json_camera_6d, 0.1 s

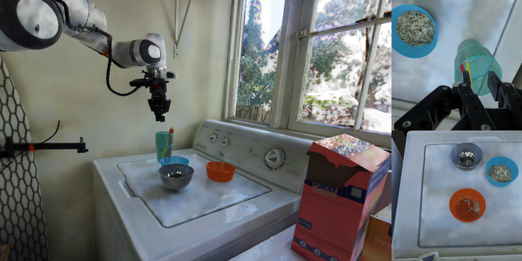R -159 -52 895, 4 97 22, -74 -12 66, 25. Camera 326, 6 -98 -17
{"arm": {"position": [-0.159, -0.052, 0.895], "rotation": [-0.675, 0.191, -0.713, -0.737, -0.121, 0.665], "gripper": 0.025}}

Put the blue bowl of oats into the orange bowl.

{"arm": {"position": [-0.155, -0.040, 0.853], "rotation": [-0.468, 0.222, -0.855, -0.878, -0.003, 0.480], "gripper": 0.024}}
